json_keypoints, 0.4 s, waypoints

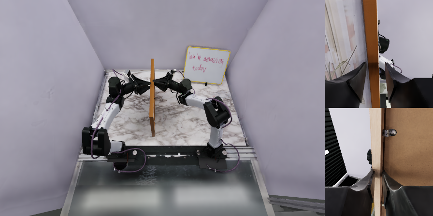R 361 76 323, 29 91 29, -1 30 -95, 15. L 330 116 330, 53 -85 -1, -2 -3 100, 36. Camera -187 38 959, 49 -1 -87, 0 -100 1
{"right": {"points": [326.8, -34.0, 288.2, 361.6, 70.2, 339.6, 361.2, 81.0, 305.8]}, "left": {"points": [266.9, 218.1, 331.1, 329.5, 115.3, 357.8, 330.5, 116.7, 301.5]}}

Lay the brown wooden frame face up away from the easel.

{"right": {"points": [326.3, -33.4, 289.2, 360.8, 73.5, 332.5, 360.4, 79.5, 313.4]}, "left": {"points": [270.4, 219.0, 327.7, 333.7, 116.1, 352.8, 333.2, 117.9, 294.9]}}
